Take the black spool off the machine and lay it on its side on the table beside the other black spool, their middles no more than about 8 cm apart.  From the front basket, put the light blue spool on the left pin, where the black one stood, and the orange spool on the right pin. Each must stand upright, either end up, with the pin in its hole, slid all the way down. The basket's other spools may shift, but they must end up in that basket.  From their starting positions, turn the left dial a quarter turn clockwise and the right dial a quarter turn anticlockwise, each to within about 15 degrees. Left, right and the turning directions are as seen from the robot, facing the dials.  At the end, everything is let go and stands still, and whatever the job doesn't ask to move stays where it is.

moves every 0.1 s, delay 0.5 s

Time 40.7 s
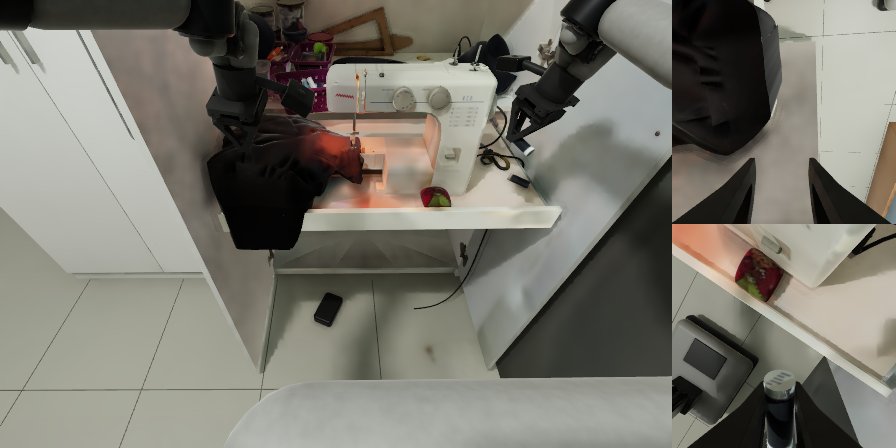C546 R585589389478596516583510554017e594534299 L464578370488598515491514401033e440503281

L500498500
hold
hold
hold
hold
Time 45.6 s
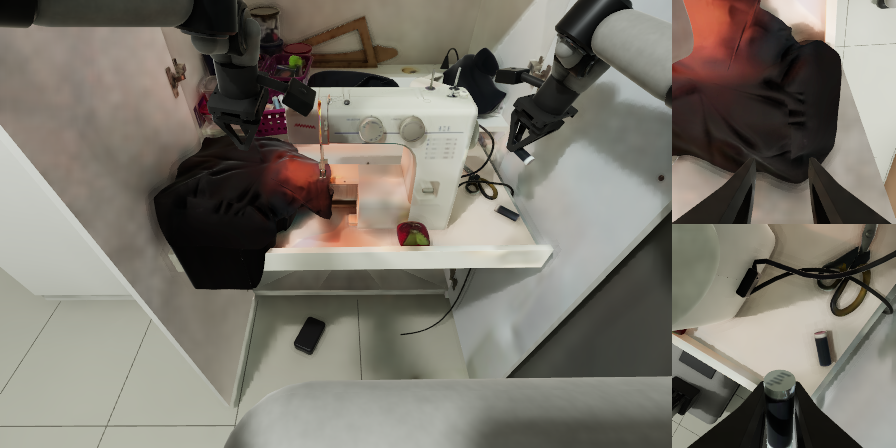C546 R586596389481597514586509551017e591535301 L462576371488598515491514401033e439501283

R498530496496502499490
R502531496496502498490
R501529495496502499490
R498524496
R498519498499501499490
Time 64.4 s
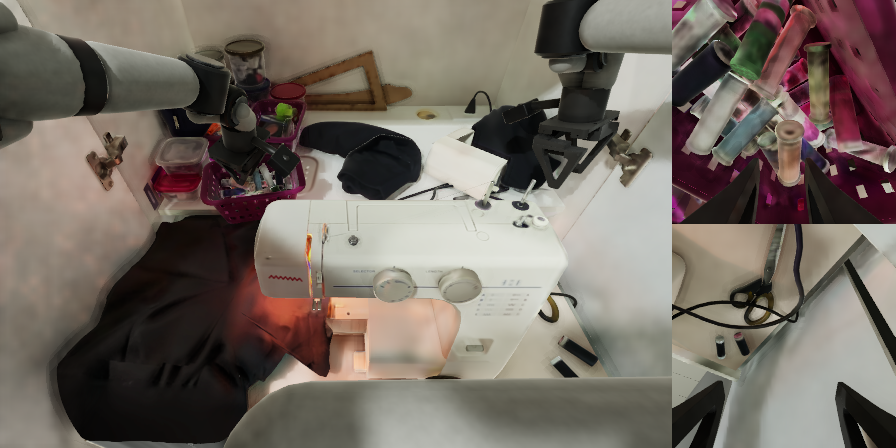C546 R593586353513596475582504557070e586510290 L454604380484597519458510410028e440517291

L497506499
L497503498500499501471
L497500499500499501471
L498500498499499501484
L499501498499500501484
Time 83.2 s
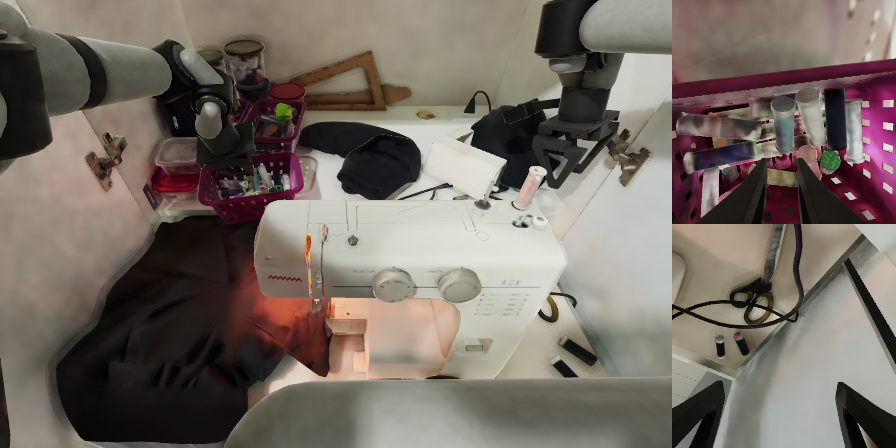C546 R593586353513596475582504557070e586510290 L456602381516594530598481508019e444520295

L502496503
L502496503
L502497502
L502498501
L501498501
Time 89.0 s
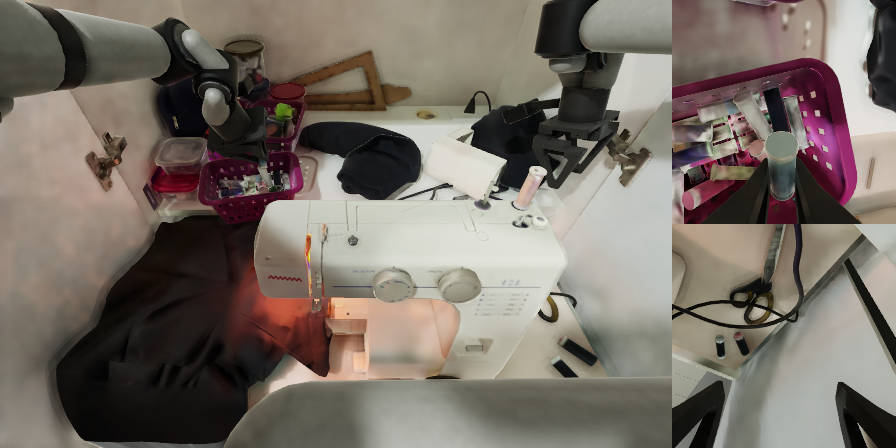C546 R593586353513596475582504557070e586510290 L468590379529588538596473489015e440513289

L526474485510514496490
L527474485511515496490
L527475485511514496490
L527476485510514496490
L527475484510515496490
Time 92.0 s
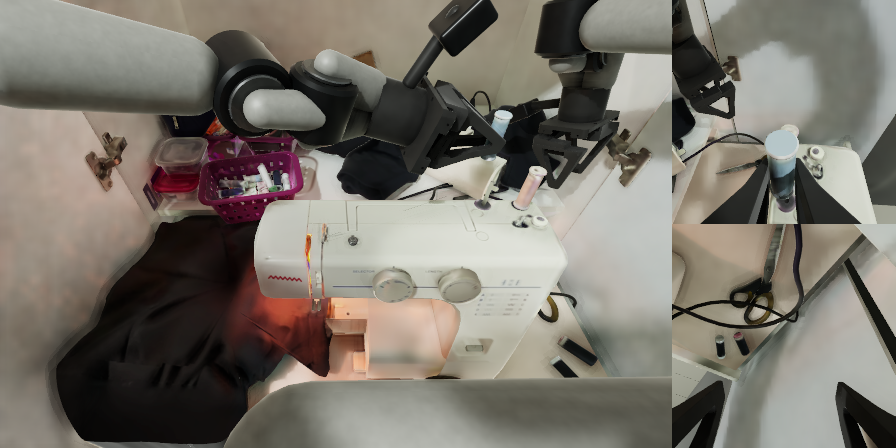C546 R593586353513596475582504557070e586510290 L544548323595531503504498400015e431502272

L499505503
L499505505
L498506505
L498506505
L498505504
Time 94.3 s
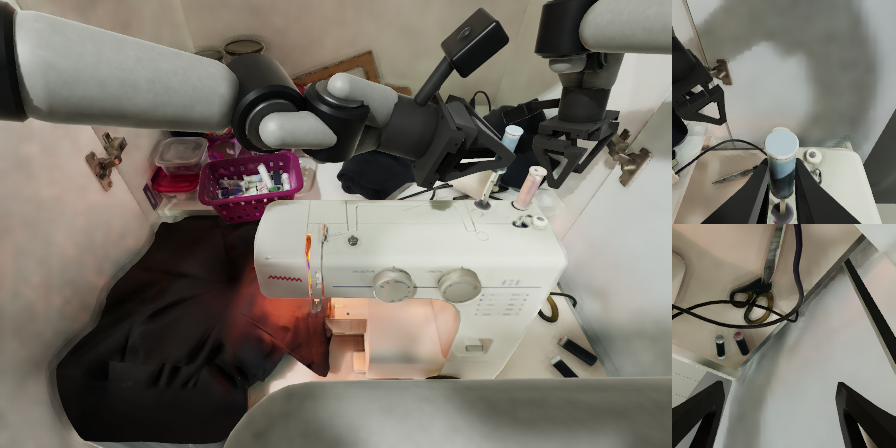C546 R593586353513596475582504557070e586510290 L546552322596530500500501400015e432505276

hold
hold
L500502500
L499504500
L499505500
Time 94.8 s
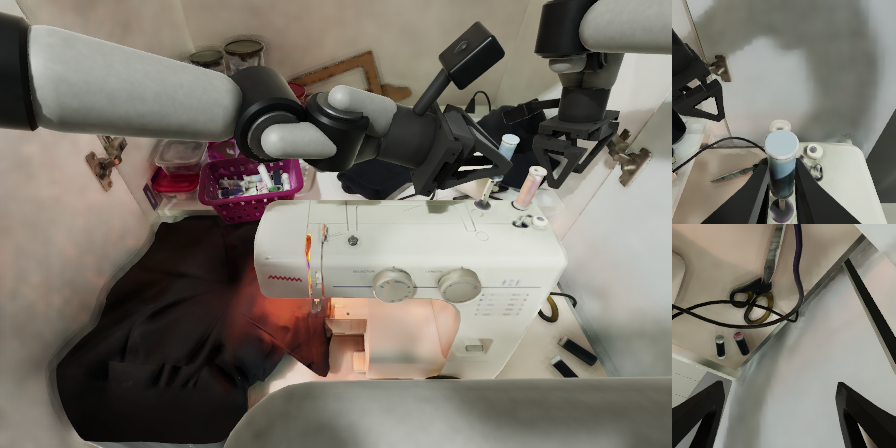C546 R593586353513596475582504557070e586510290 L546554322595530500500501400015e432506277

L500505500
L500506500
L500507500
L500505500
L500505500
L500506500
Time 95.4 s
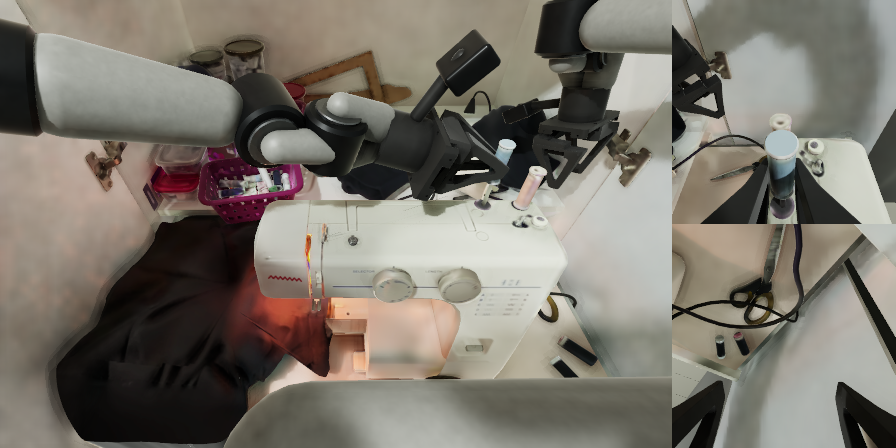C546 R593586353513596475582504557070e586510290 L546556322595530500500501400015e432506277

L500506500
L501506499
L500506500
L500506500
L500505500
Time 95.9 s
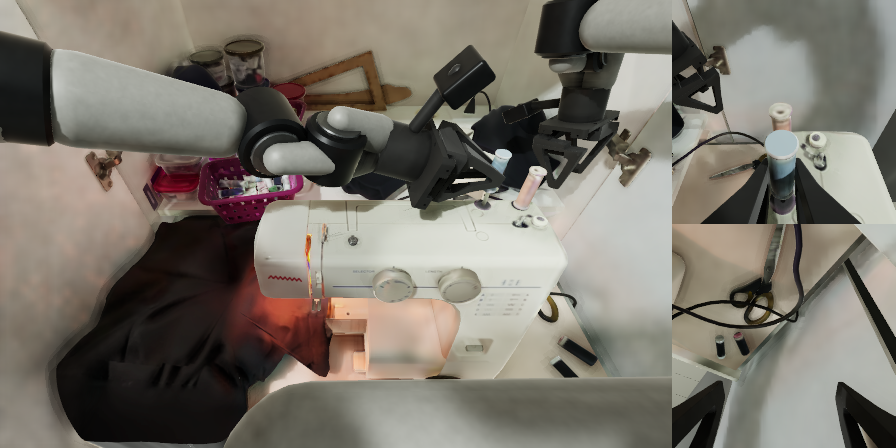C546 R593586353513596475582504557070e586510290 L546560322595530500500501400015e432508279

L500506499
L500506499
L500505500
L501503500
L500504500
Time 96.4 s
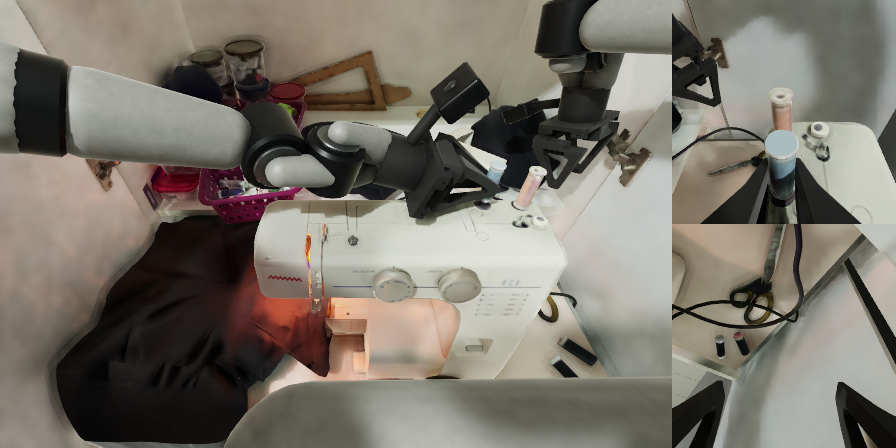C546 R593586353513596475582504557070e586510290 L546563322595530500500501400015e433510280

L500503500
L500503500
L499503500
L499502499
L499502499
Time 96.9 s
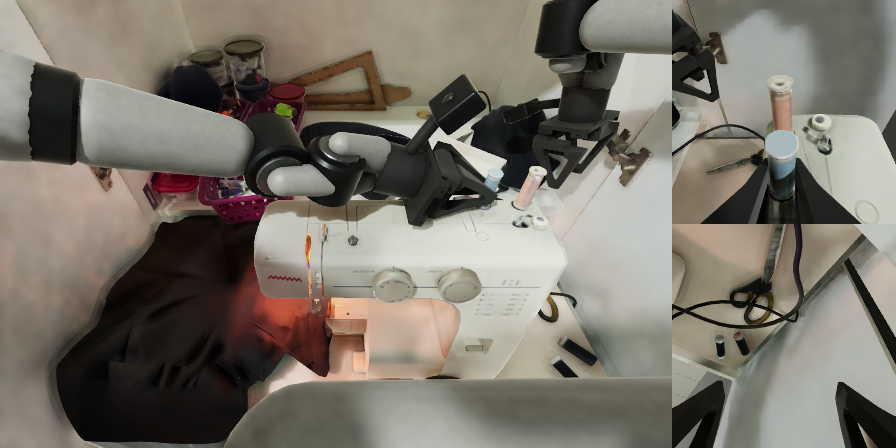C546 R593586353513596475582504557070e586510290 L546565322596530500500501400015e433511281

hold
hold
hold
L500500500
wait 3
L500500500500500500518
L500500500500500500518
L500500500500500500515
L500497501
L501496501
L501496501
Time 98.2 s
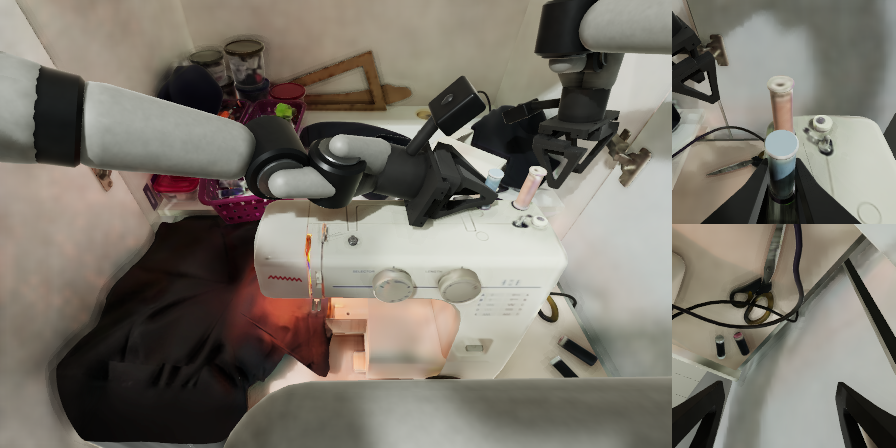C546 R593586353513596475582504557070e586510290 L547565322596529500500502400017e433512282

L500497500
L497496500500500500513
L493495500500500500513
L484490499500500499540
L477485499500500499537
L471479497500501499522
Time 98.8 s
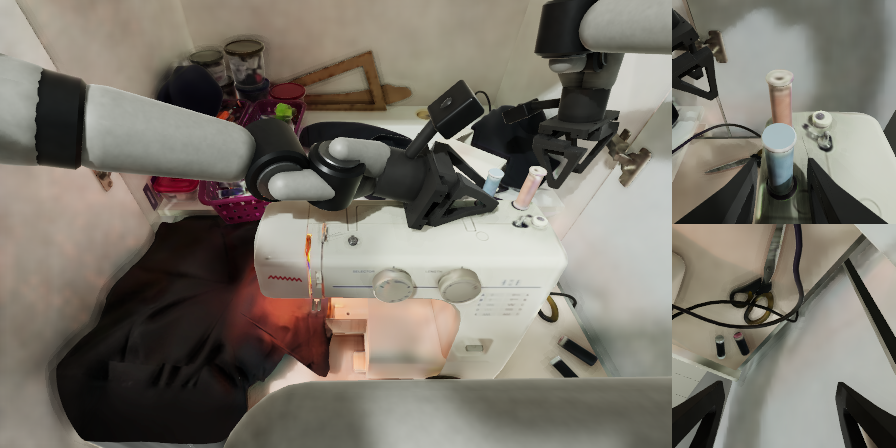C546 R593586353513596475582504557070e586510290 L546566322596529500500501400031e432511281

L468475496
L471475498
L476478497
L489487496
L499493496
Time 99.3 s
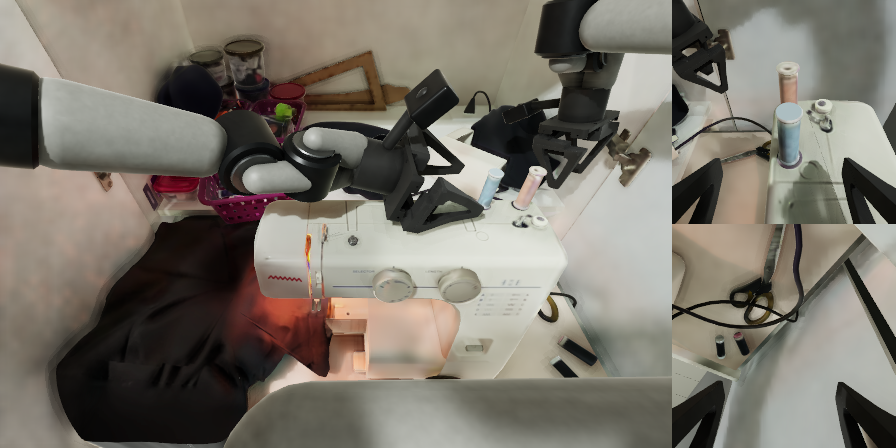C546 R593586353513596475582504557070e586510290 L537563323595530500500502400079e429509274

L503496495
L503496495
L503496495
L504496495
L502497497
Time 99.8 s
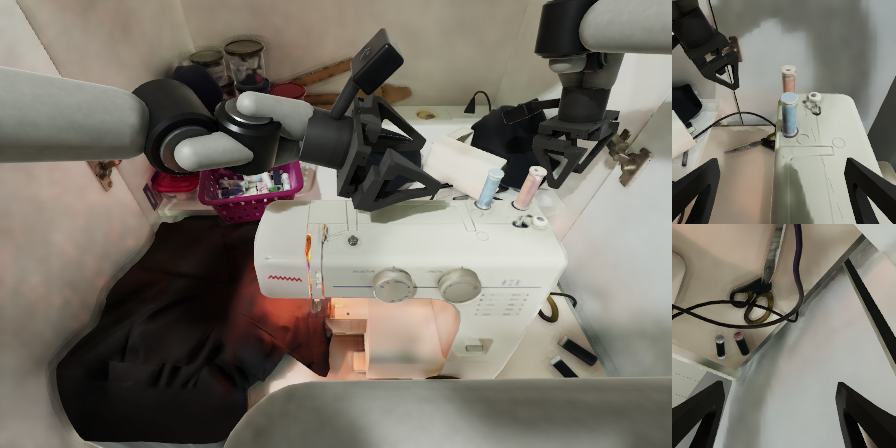C546 R593586353513596475582504557070e586510290 L527556324595530502501503400079e425505264

L501498498
L501498499
hold
hold
hold
hold
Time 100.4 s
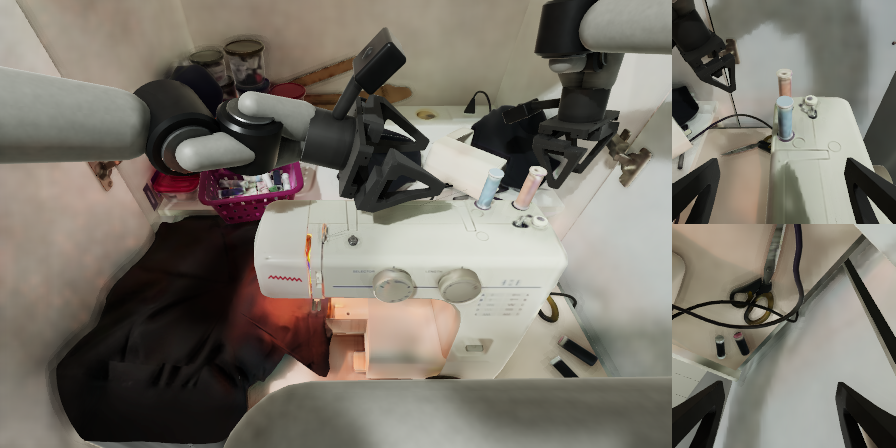C546 R593586353513596475582504557070e586510290 L527555323596529500500502400079e425505264

hold
hold
hold
hold
hold
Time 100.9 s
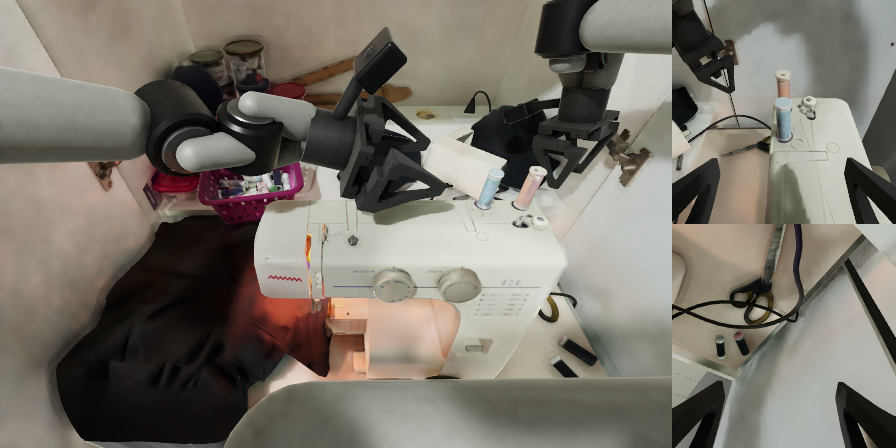C546 R593586353513596475582504557070e586510290 L527555322596529500500502400079e425505264

hold
hold
hold
hold
hold
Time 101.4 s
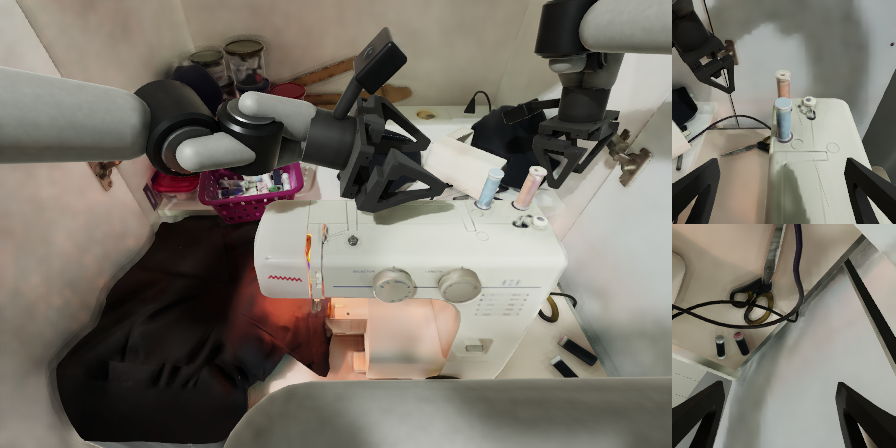C546 R593586353513596475582504557070e586510290 L527555322596529500500502400079e425505264

done
